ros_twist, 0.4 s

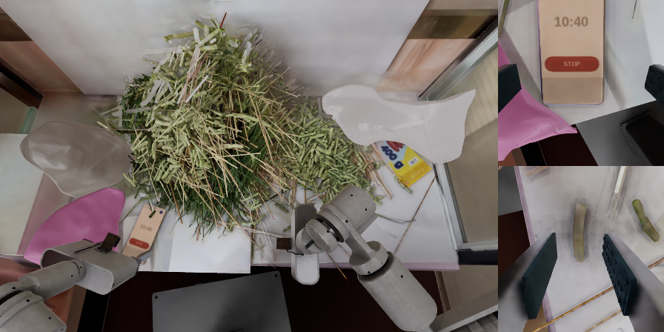R 355 -306 33, 0 0 -100, 98 -22 0, 34. L 423 133 75, 26 -14 -96, -46 -89 0, 94. Base. Camera 332 -198 776, 35 -3 -94, -17 -99 -3

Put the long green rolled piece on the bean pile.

right_twist: {linear: {x: 0.001, y: -0.003, z: -0.011}, angular: {x: 0.00, y: 0.00, z: -0.02}}
right_gripper: {position: 0.030}
left_twist: {linear: {x: 0.000, y: 0.000, z: 0.000}, angular: {x: 0.00, y: 0.00, z: 0.00}}
left_gripper: {position: 0.094}
cmd_vel: {linear: {x: 0.000, y: 0.000}, angular: {z: 0.000}}
